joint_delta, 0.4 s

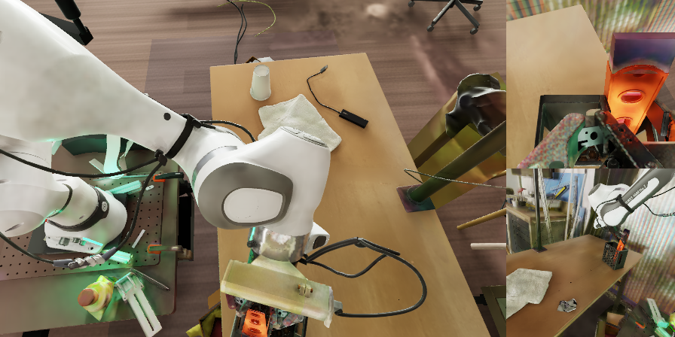R joints 14 0 -30 -130 -50 115 -59, 433 -287 176, -23 -65 -73, -95 31 2, 42. Camera 432 -267 724, 3 47 -88, 100 -6 0

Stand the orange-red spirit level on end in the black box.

R497488496482489520517461
